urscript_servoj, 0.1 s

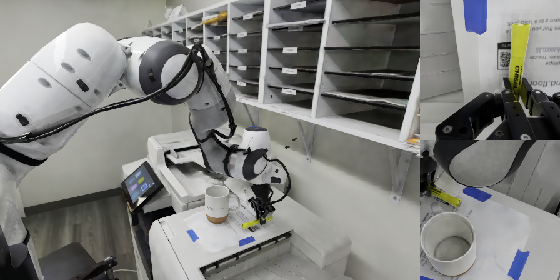R joints -14 47 7 -100 -14 153 25, 678 -89 24, 11 -5 -99, 40 92 0, 17. Camera -6 -462 586, 70 63 -33, 66 -75 -1
servoj([-0.2395, 0.8247, 0.1147, -1.7378, -0.2499, 2.6753, 0.4393])
rq_move(207)

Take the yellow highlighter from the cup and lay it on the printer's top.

servoj([-0.2402, 0.8275, 0.1144, -1.7351, -0.2502, 2.6783, 0.4311])
rq_move(255)
